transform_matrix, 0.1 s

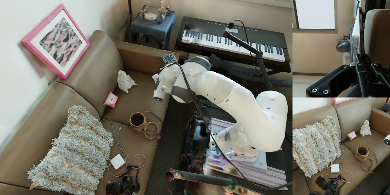R 477 -551 251, 4 -100 4, 0 -4 -100, 8. Camera 376 363 1199, 15 -50 -85, -96 -29 0
matrix: -0.999 -0.002 0.041 0.477 -0.041 -0.039 -0.998 -0.551 0.003 -0.999 0.039 0.251; gripper: 0.008

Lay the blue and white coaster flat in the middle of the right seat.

matrix: -0.999 -0.001 0.038 0.473 -0.038 -0.039 -0.999 -0.548 0.003 -0.999 0.039 0.252; gripper: 0.000
